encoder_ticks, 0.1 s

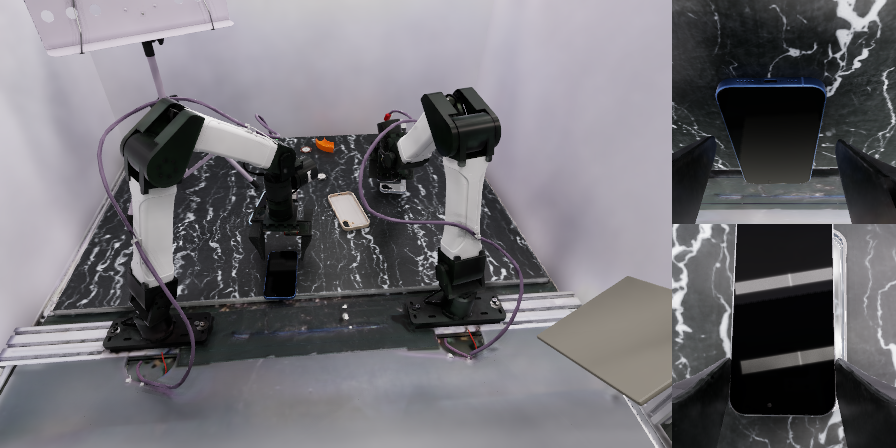R joints 13 106 53 18 18 13, 460 -247 50, 82 -14 -56, -16 -99 1, 71. L joints -49 107 71 -55 1 -45, 177 57 34, -3 1 -100, -8 -100 -1, 85. Camera -503 -10 719, 75 -6 -66, -9 -100 0
2200,3252,2649,2248,2257,2193,71,1489,3270,2857,1426,2054,1537,85

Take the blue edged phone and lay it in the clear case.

2190,3254,2639,2259,2251,2189,55,1488,3270,2857,1426,2054,1537,85
